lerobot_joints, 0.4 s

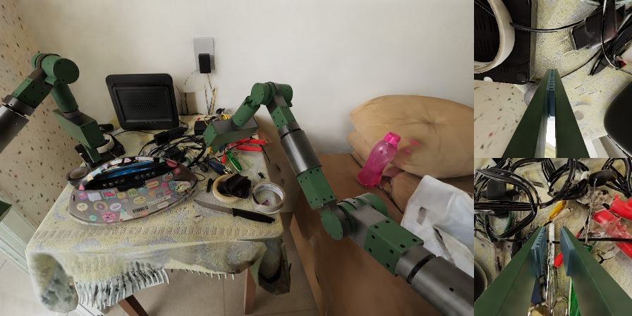R joints 165 -111 -97 -41 17 88 -7, 747 71 44, 33 43 -84, 57 -80 -18, 18. L joints -151 -65 127 -79 -52 118 4, 682 449 58, 1 -1 -100, -57 -82 0, 0. Torso joints 568. Base. Head 0 40. Camera 135 1 509, 77 0 -64, 1 -100 0
{"right_j1.pos": 164.7, "right_j2.pos": -110.9, "right_j3.pos": -96.7, "right_j4.pos": -41.3, "right_j5.pos": 17.0, "right_j6.pos": 88.1, "right_j7.pos": -6.7, "right_grip.pos": 21, "left_j1.pos": -150.6, "left_j2.pos": -64.5, "left_j3.pos": 126.8, "left_j4.pos": -79.4, "left_j5.pos": -52.1, "left_j6.pos": 118.1, "left_j7.pos": 3.5, "left_grip.pos": 0, "t1.pos": 567.8, "forward.pos": 0.0, "left.pos": 0.0, "turn_left.pos": 0.0, "pan.pos": 0.0, "tilt.pos": 39.9}

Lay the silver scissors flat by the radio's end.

{"right_j1.pos": 164.7, "right_j2.pos": -110.9, "right_j3.pos": -96.7, "right_j4.pos": -41.3, "right_j5.pos": 17.0, "right_j6.pos": 88.1, "right_j7.pos": -6.7, "right_grip.pos": 18, "left_j1.pos": -149.1, "left_j2.pos": -61.5, "left_j3.pos": 125.6, "left_j4.pos": -82.9, "left_j5.pos": -53.0, "left_j6.pos": 119.1, "left_j7.pos": 4.2, "left_grip.pos": 0, "t1.pos": 567.8, "forward.pos": 0.0, "left.pos": 0.0, "turn_left.pos": -0.1, "pan.pos": 0.0, "tilt.pos": 39.8}
